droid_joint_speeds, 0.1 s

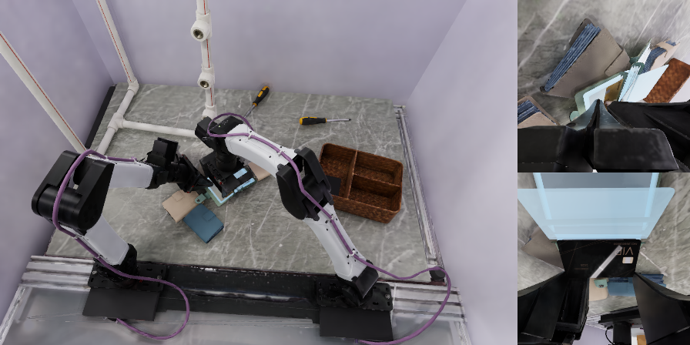R joints 50 138 122 -69 1 97, 290 98 57, 7 6 -100, -72 -68 -9, 85. L joints -14 93 35 5 23 -64, 302 132 37, 45 -51 -74, 50 -54 68, 0. Camera -180 -46 910, 52 2 -85, 7 -100 2

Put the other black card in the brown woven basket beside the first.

[0.00, 0.00, 0.00, 0.01, 0.00, 0.01, 0.13, 0.00, -0.01, 0.00, -0.01, 0.00, 0.00, 1.00]
